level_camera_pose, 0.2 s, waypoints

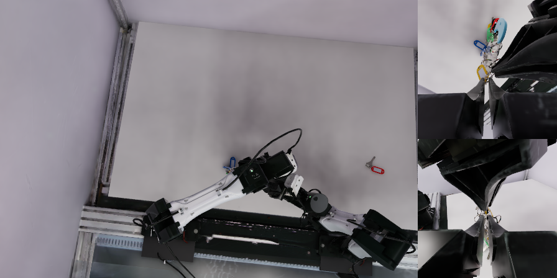R 145 1175 165, -86 -23 45, 46 1 89, 1. L 123 1157 176, 18 94 30, 36 22 -91, 3. Camera 1369, 0 97 23, 100 0 0
R536794291414477545546501589001 L531789294518594530536522409003

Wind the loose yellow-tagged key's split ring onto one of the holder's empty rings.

R536793291414477545546501589000 L530788294508596528541522411000
